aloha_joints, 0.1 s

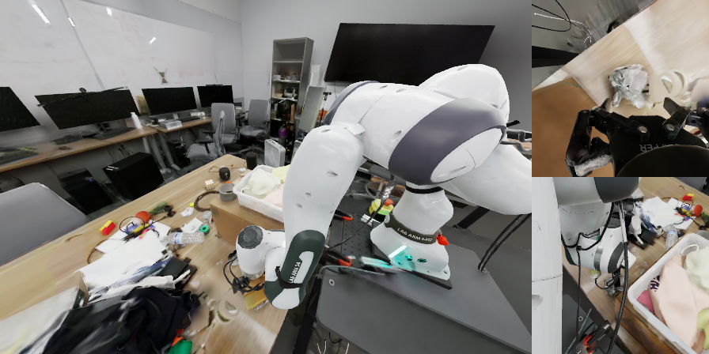R joints 45 53 -5 -119 14 170 64, 414 319 88, 0 -1 -100, 57 82 -1, 100. Camera 272 515 789, 39 -72 -58, -87 -49 2
[0.787, 0.927, -0.088, -2.071, 0.240, 2.964, 1.115, 0.99]

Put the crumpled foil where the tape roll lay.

[0.782, 0.910, -0.077, -2.100, 0.241, 2.984, 1.113, 1.00]
